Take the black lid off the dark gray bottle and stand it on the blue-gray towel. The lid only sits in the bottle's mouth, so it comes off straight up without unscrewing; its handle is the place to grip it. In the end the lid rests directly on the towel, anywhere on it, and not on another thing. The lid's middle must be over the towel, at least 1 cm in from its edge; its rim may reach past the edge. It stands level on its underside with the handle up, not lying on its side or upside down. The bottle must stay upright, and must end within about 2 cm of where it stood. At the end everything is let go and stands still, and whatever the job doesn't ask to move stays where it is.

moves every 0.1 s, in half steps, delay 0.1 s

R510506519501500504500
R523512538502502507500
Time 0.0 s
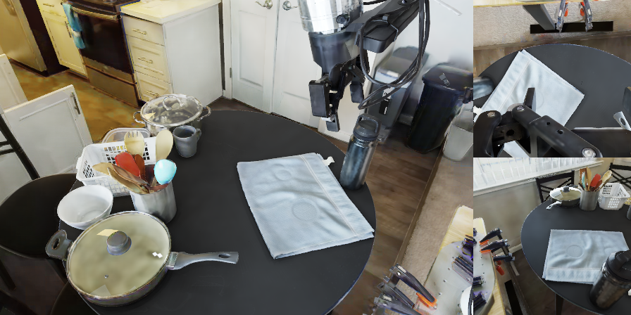C540 R548582372531595494435516426088e630505317

R537520562503502510500
R548524579504500512500
R551520578504500512500
R553520576505498510500
R553520576505498510500
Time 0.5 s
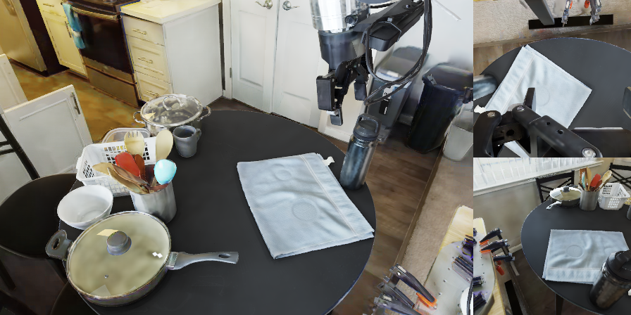C540 R553585382527596492432513428088e631505318

R554524581507498511500
R557526584507498511500
R559528585507498511500
R557528584507496511500
R557528584507496509500
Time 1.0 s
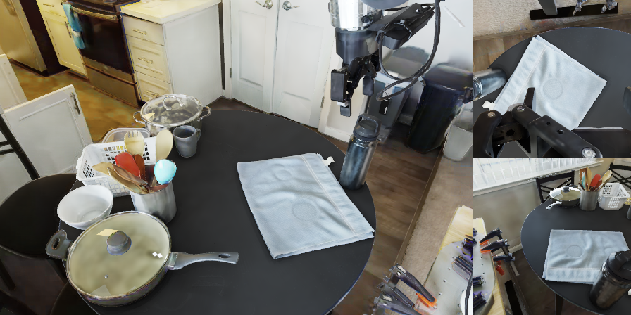C540 R562591396521597493431510429088e633505318

R555530583506496508500
R554530585506498508500
R552534587506498508500
R551536590506498508500
R551540590506498508500
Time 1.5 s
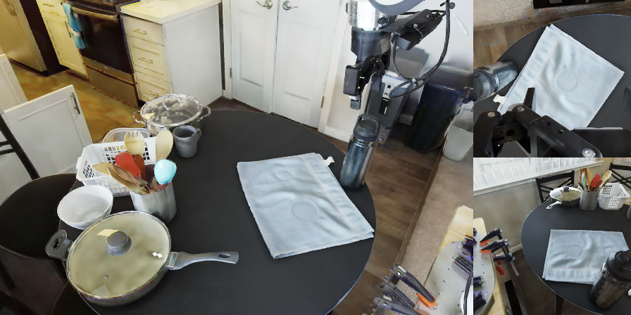C540 R572596410515599495429507430088e634505320

R551540590504498508500
R551542590504498506500
R548542592504498506500
R546542591504496508500
R546542591504496508500
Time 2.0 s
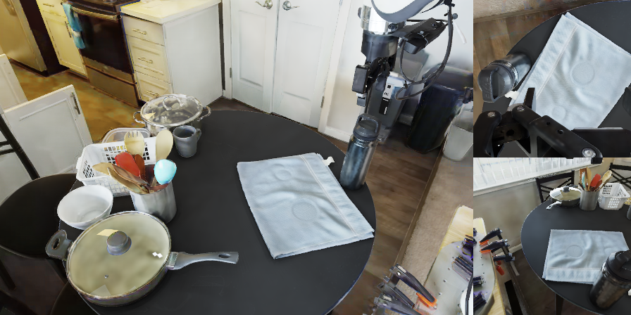C540 R581603425510599496428505431088e632505326

R545542593504498508500
R543542594503498510500
R538544594503500510500
R537544594502500511500
R535548593502500511500
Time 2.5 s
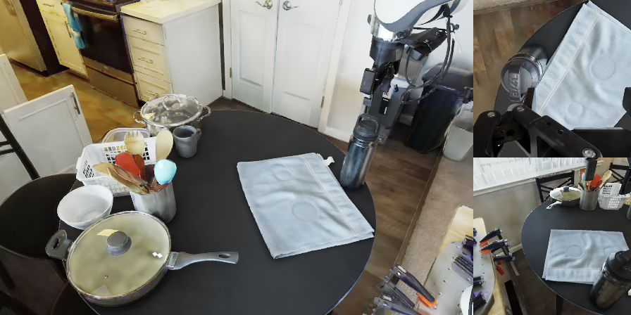C540 R591612439507600498428504431088e628506334

R535550593502500511500
R532550588503500510500
R523538572504498508500
R518534564502498505500
R512528555
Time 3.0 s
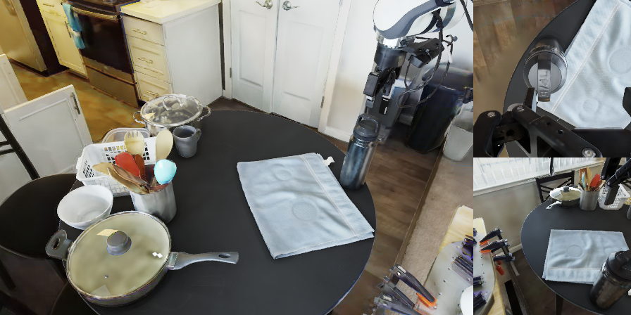C540 R598621450502600499427501432088e624508344

R511526553
R510524548
R510520544
R509516539
R506514536
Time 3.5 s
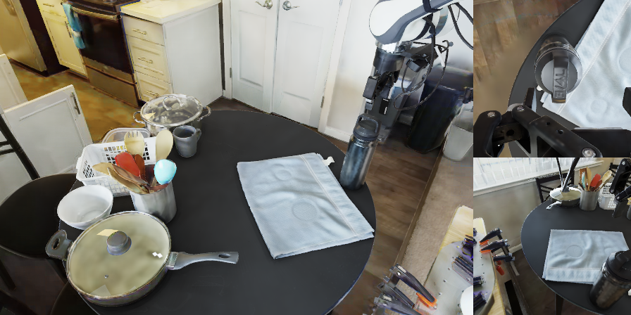C540 R601626456502600499427500431088e622510349

R506512536
R505512534
R507512534
R504508529
R503504527
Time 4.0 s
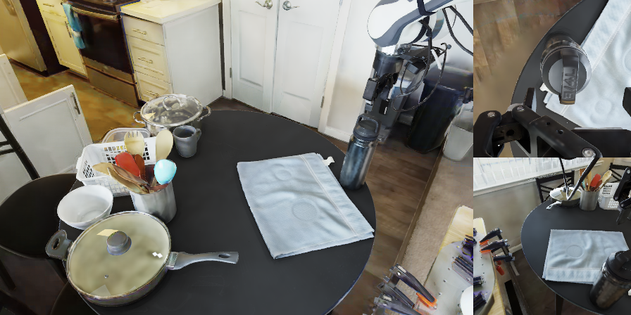C540 R602628458502600498427500431088e621511352

R500500523
R499498521
R499498521
R499498521
R500498517
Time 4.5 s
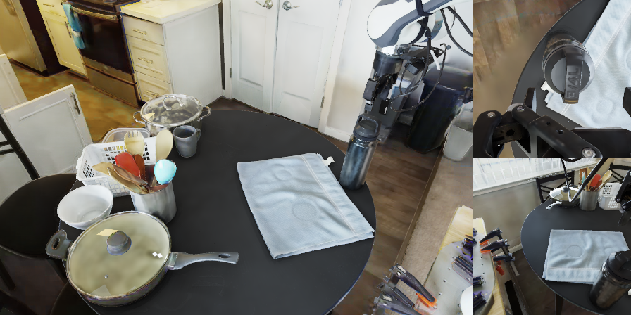C540 R602629459501600499427500431088e620512353

R500500513
R500500506
hold
hold
hold
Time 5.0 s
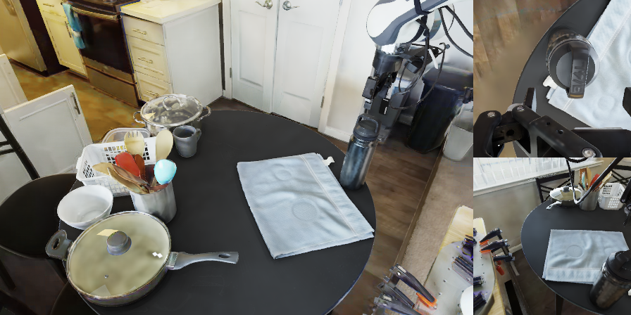C540 R602629461500600500428500431088e620512355

hold
R496520492500508500500
R494540487500516500500
R495560485500516500464
R497574484500512500464
R497566486500508500468
R494554487500506500477
R493532489500506500460
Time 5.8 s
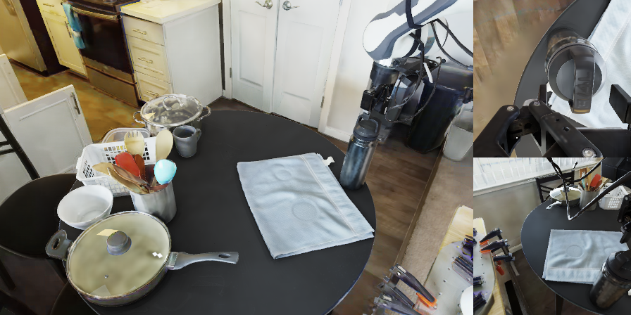C540 R602638461500600500424500434062e618514358

R493516491500504500460
R493504489500504500460
R493500489500504500460
R493500489500504500469
R495500490500504500478
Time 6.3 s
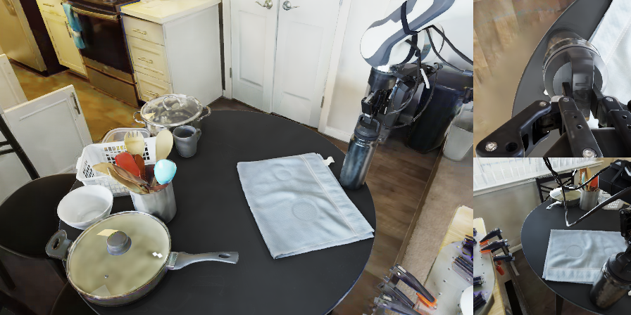C540 R602641461500600500424500435022e617515360

R495500490500504500480
R497500490500502500480
R499500491500502500480
R501500492
R501500492
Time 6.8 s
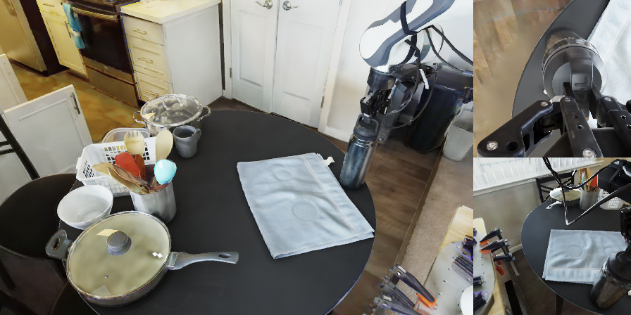C540 R601641461500600500423500436020e617515359

R501500492
R500500494
R501490496
R501480496
R503462499
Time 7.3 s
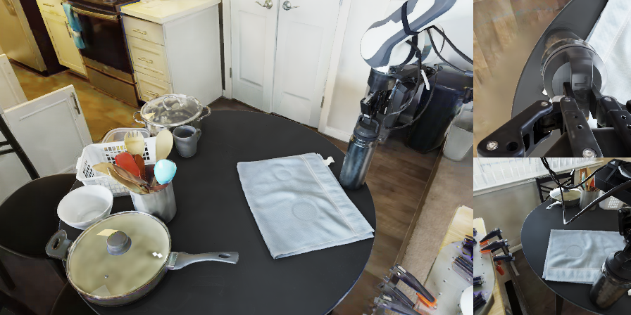C540 R601641460500600500423500436020e617515359

R503444499
R504418499
R504396499
R506412502
R507436505
